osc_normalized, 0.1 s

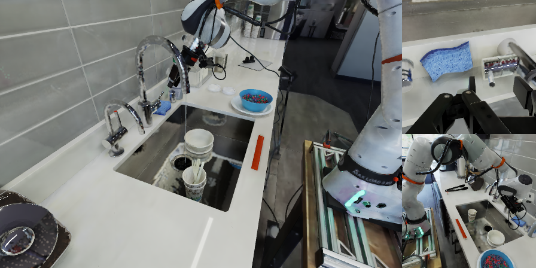R 718 -163 332, 40 29 -87, -6 95 30, 51. Camera 302 552 685, 28 -75 -60, -92 -39 6

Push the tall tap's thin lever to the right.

[0.028, 0.019, -0.055, 0.001, 0.004, 0.000, -0.13]
